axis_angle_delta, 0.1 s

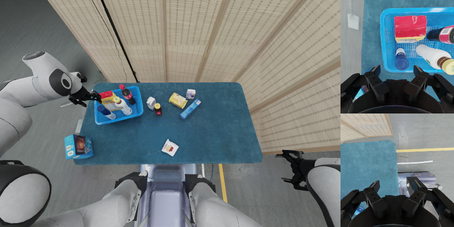R 203 -534 305, 0 0 -100, -100 1 0, 85. L 520 478 232, -10 -2 -99, 30 -95 -1, 85. Camera 236 -18 841, 37 0 -93, 4 -100 1

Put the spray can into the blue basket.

left position: -2.7 5.4 1.0; rotation: 0.05 -0.99 -0.13 4.3; gripper: 8.5
